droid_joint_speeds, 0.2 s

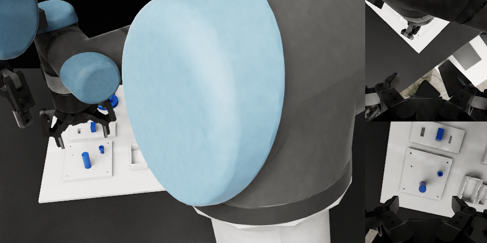R joints -148 -68 99 -121 -90 14, 433 178 109, -1 0 -100, 30 -95 0, 85. L joints -205 -117 117 -90 -89 19, 330 251 295, -1 2 -100, -68 -73 -1, 85. Camera -119 4 697, 71 -5 -70, -6 -100 1

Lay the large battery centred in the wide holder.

[-0.03, -0.07, -0.01, 0.08, 0.00, -0.75, 0.00, 0.00, 0.00, 0.00, 0.00, 0.00, 0.00, 0.00]
